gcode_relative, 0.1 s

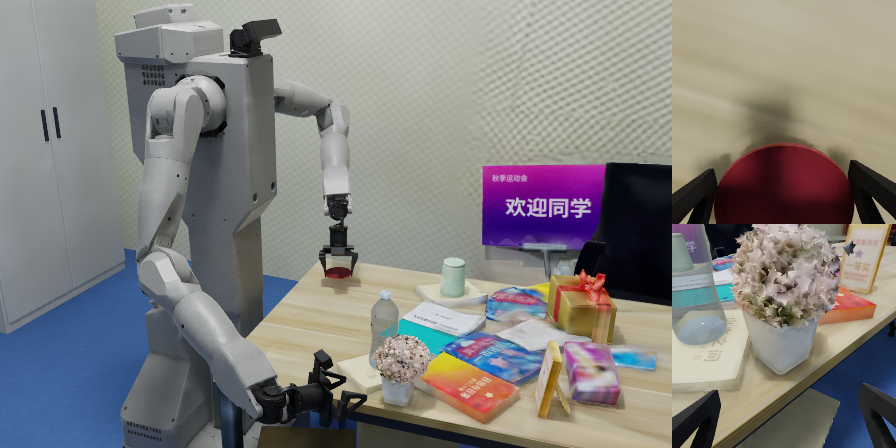R 563 -437 77, 63 77 -14, 77 -63 1, 89. L 294 209 54, 8 -21 -98, -94 -33 -1, 82. Camera 972 -1649 948, -33 88 -34, 94 35 0

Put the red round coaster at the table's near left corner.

T1 G91 G1 X0.0 Y0.0 Z0.0 A0.0 B0.0 C0.0 S90.0
T2 G91 G1 X-4.7 Y9.3 Z-0.6 A0.2 B0.3 C0.2 S78.5
